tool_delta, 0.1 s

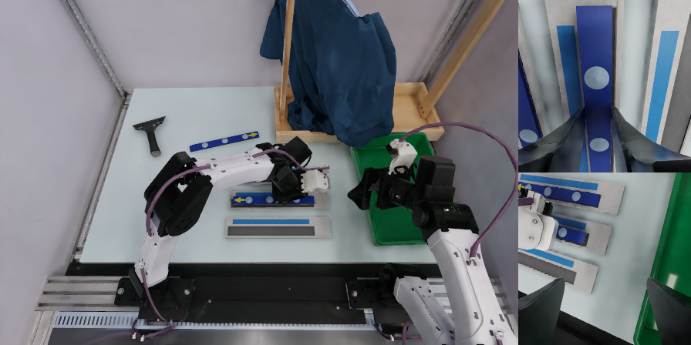R 262 686 351, -40 60 70, 92 29 27, 88. L 67 817 395, 39 92 1, 1 1 -100, 25. Camera 858, -2 86 51, 100 2 0

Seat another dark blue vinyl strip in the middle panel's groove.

R500500500500500500501 L496502505499499500475
